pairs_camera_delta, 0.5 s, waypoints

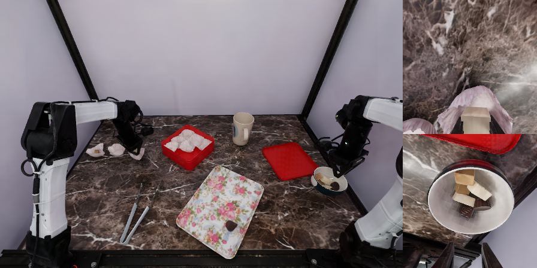R 477 132 661, 7 86 51, 90 -27 34, 31. L -295 77 859, 4 68 73, 74 46 -48, 25. Camera 652, -1 -76 -65

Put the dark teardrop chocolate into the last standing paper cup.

R: position x=+0 y=+0 z=+0 grip=-1 | L: position x=+0 y=-2 z=-3 rotation rx=-0.2 ry=+0.0 rz=+0.0 grip=+15
